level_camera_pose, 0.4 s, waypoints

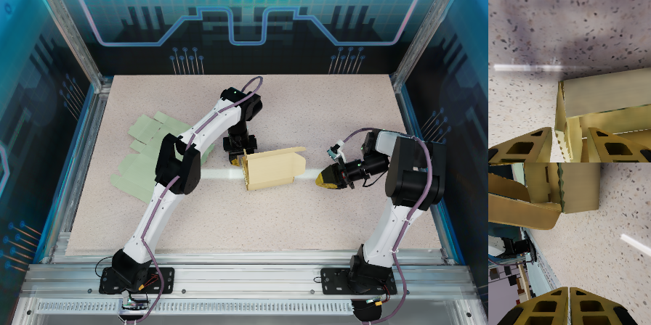R 225 874 438, -88 47 -11, 47 88 5, 0. L -5 902 524, 12 96 -25, 99 -10 8, 25. Camera 946, 0 86 50, 100 0 0
R556719360412547489547588505000 L499725381512596475599490508025

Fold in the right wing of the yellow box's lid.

R556718360412547489546589505001 L499722381514596477599488508026
